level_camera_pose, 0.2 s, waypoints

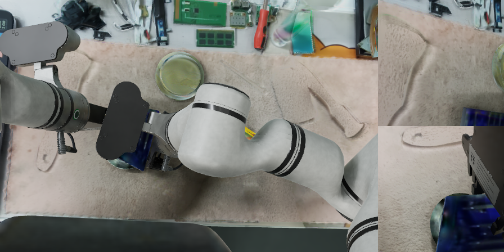R 74 826 85, -10 99 3, 26 0 97, 45. L 10 817 115, 45 89 3, 89 -45 4, 41. Camera 864, 15 98 14, 99 -15 0
R519707271490599503526500597045 L502704279545589503589455504041

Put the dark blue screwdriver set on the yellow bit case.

R516706272488599504525499597044 L505703278547588502588453504040
